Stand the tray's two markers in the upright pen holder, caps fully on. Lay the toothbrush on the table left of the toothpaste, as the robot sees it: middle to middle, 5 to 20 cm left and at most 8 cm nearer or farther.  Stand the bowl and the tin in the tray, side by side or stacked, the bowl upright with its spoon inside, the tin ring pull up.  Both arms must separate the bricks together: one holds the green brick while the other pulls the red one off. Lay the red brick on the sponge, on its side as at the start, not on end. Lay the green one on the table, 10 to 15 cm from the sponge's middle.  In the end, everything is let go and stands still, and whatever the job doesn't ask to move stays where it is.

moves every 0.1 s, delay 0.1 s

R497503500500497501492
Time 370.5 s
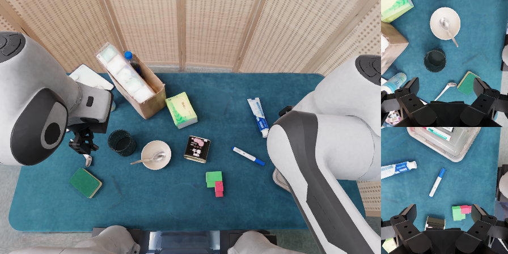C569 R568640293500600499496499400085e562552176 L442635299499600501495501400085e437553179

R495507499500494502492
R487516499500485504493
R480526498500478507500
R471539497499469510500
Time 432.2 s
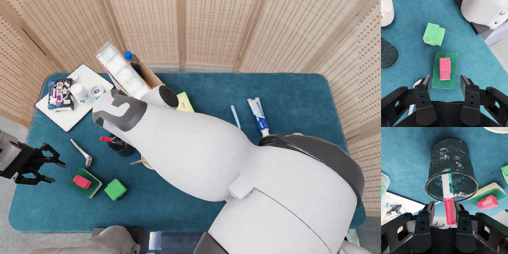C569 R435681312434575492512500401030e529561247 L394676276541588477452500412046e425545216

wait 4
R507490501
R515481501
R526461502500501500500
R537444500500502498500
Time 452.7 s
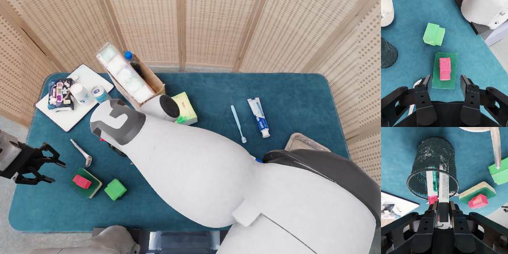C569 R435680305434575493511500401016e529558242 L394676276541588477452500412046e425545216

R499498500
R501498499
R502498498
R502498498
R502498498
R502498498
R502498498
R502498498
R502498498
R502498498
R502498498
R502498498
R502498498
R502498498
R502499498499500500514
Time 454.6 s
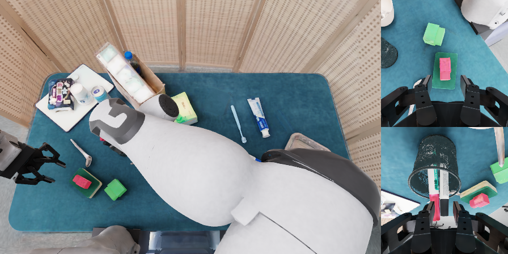C569 R435680305434575493511501401030e529558242 L394676276541588477452500412046e425545216

hold
hold
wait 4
R507492501
R515483502
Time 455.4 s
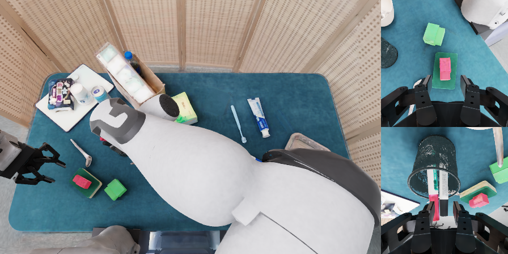C569 R435680305434574492511500401030e530558242 L394676276541588477452500412046e425545216

R527464503500497499500
R537449502500494497500
R558453502501484492470
R575463501503475488470
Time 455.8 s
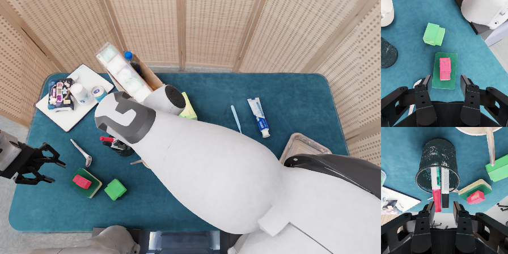C569 R439674307434574491514500401030e534555240 L394676276541588477452500412046e425545216

R586487502505468484472
R590507503507464482487
R587520504510461482500
R584526505512458483500
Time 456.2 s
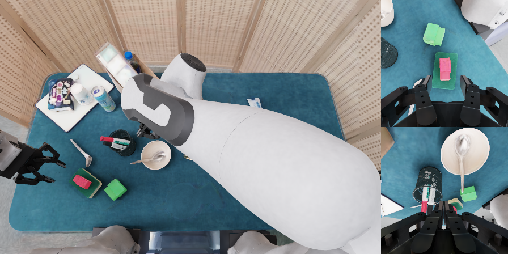C569 R466665308452584475546499411001e546550235 L394676276541588477452500412046e425545216

R581527506514457484500
R581525508516457486499
R575521508516460489499
R571518507516462491499
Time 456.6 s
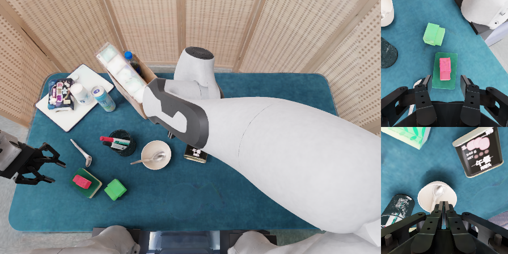C569 R491673310478593471578499437001e548549236 L394676276541588477452500412046e425545216

R558513507515469494499
R547509506513474496499
R534505505511480497499
R526503506510484498499
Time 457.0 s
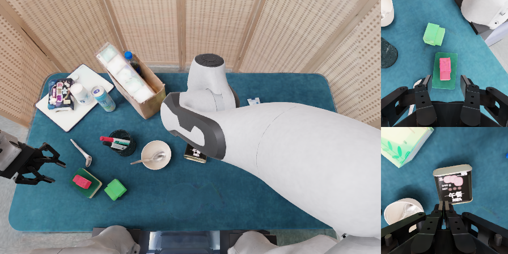C569 R509678311492597477593499462001e552548235 L394676276541588477452500412046e425545216

R518502507508488498499
R514501507507490499499
R509500507506492499499
R506500507505494499499
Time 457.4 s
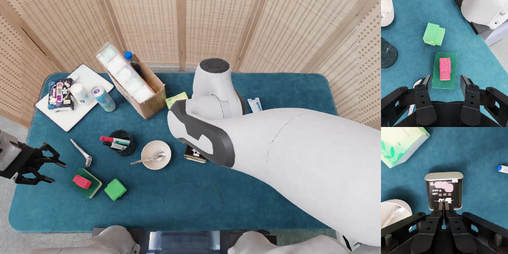C569 R514679310495598480596499471001e553548233 L394676276541588477452500412046e425545216

R504499507505496499499
R504499507504496499499
R503499508504496499499
R503499507504496499499
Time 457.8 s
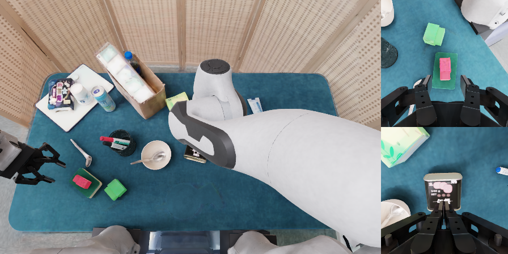C569 R514679310495598481596499473001e553548233 L394676276541588477452500412046e425545216

R503499506504497500499
R502499504503498500499
R501499501
hold
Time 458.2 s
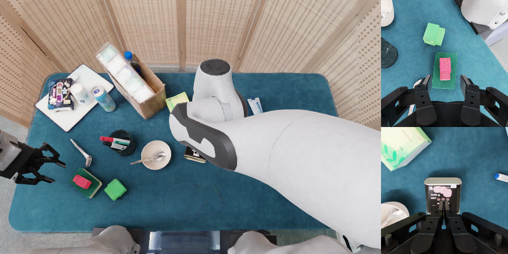C569 R515679312496599485597500476001e554547232 L394676276541588477452500412046e425545216

hold
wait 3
R500508505
R500515510
R501527513
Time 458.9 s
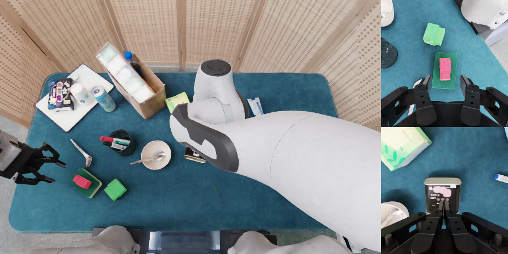C569 R516679312496599485597500476001e554547232 L394676276541588477452500412046e425545216

R501539515
R500544512
R498544509497502500499
R496537507497502501499
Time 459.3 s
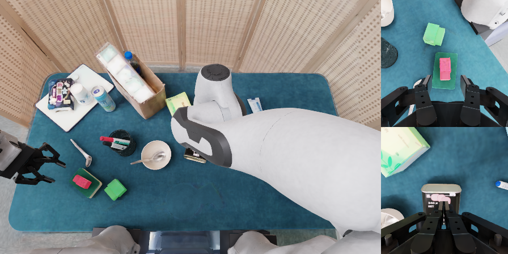C569 R517685314498599487597499477001e552549236 L394676276541588477452500412046e425545216

R494529506497502501499
R493521506498502502499
R492516506498502502499
R491513506498502502499
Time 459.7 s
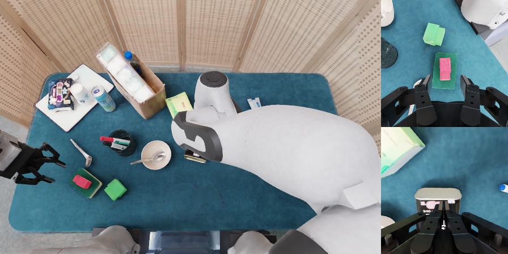C569 R518692314499599486597498477001e549551240 L394676276541588477452500412046e425545216

R491511506498502502499
R491510506498502502499
R491510506498502502499
R491510506498502502499
R493510506498502502499
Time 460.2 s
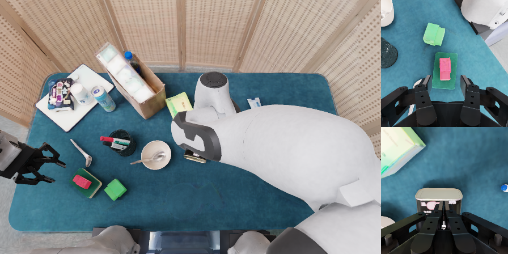C569 R517693314498599486597499477001e548551241 L394676276541588477452500412046e425545216

R495508506
R498505506
R500501504
R501498501
